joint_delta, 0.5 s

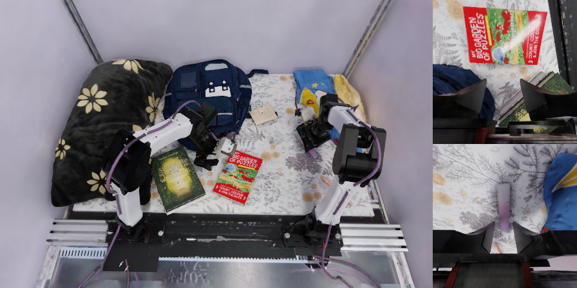R joints -9 108 73 -46 -9 -38, 346 -354 29, 18 13 -97, 50 -86 -2, 47. L joints -36 107 79 -52 37 71, 260 33 74, -22 -54 -81, -94 35 2, 82. Camera -186 4 946, 51 2 -86, 2 -100 -2

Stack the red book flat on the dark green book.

R500472546438502500501 L496511519479530518499
